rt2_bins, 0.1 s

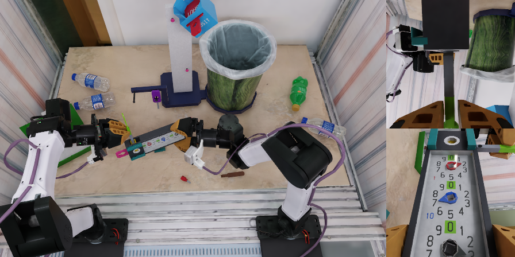R 263 48 161, 16 98 -8, 16 5 99, 68. L 231 187 246, 25 -91 -33, 93 32 -18, 8. Camera -168 -5 967, 49 0 -87, -2 -100 -1

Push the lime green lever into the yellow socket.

0 128 128 128 128 128 128 181 128 128 125 128 128 128 250
